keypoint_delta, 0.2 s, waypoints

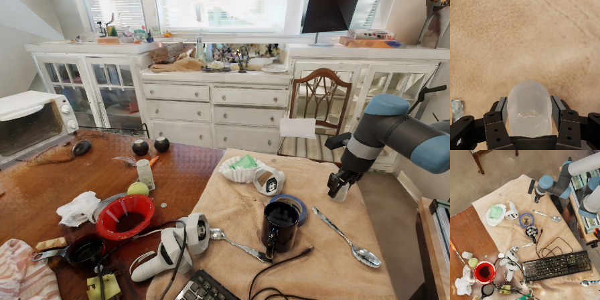R 349 456 508, -7 99 12, 90 0 44, 47. Camera 502, 0 52 85, 100 1 0

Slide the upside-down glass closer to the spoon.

R502499493541502509469501473
